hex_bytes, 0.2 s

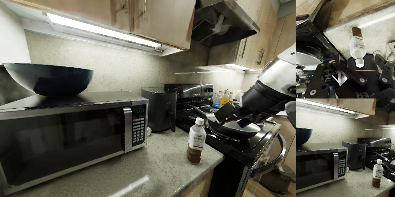R 279 146 291, -4 85 53, -99 1 -10, 88. Camera 383, 1 21 98, 100 -5 0

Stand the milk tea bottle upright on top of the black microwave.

7E087A81080977D82A010
